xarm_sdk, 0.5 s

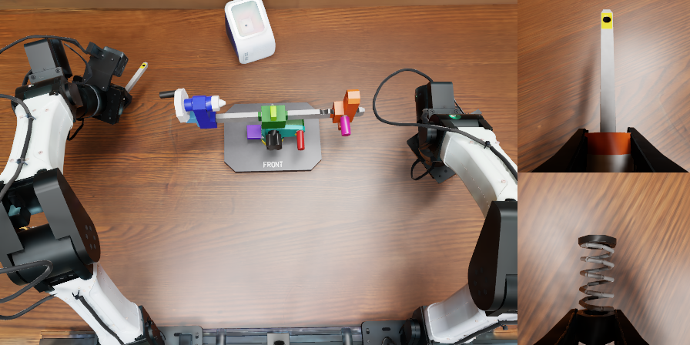R 345 -330 55, 14 -40 -90, -88 -46 7, 22. L 478 313 98, 49 -28 -83, -41 -91 6, 25. Camera 49 44 896, 31 -1 -95, -2 -100 0
right.set_servo_cartesian([345.4, -330.3, 55.2, 175.8, -25.0, -60.6])
right.set_gripper_position(193)
left.set_servo_cartesian([478.3, 312.9, 97.6, 175.5, -34.0, -22.0])
left.set_gripper_position(218)

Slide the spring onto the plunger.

right.set_servo_cartesian([367.3, -310.2, 89.9, 179.1, -27.1, -48.5])
right.set_gripper_position(0)
left.set_servo_cartesian([482.8, 273.8, 179.0, 178.9, -38.7, -34.4])
left.set_gripper_position(0)
